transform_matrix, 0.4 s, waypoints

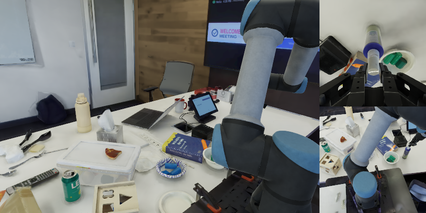R 375 -469 202, 22 33 -92, -83 56 0, 21. Camera -83 559 667, 68 -65 -35, -68 -73 3
matrix: -0.518 -0.826 0.221 0.375 -0.760 0.563 0.325 -0.469 -0.393 0.001 -0.920 0.202; gripper: 0.021

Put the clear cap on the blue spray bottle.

matrix: -0.519 -0.826 0.220 0.376 -0.759 0.564 0.325 -0.470 -0.392 0.001 -0.920 0.196; gripper: 0.000
